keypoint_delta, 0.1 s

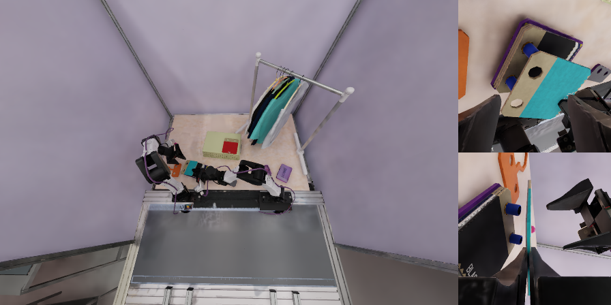R -274 881 328, -96 25 11, -24 -97 7, 4. L -370 854 402, 49 86 14, 82 -51 26, 69. Camera 962, -3 88 47, 100 3 0

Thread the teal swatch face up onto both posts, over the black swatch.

R500504504500495506502503506 L500500500504498501496502499
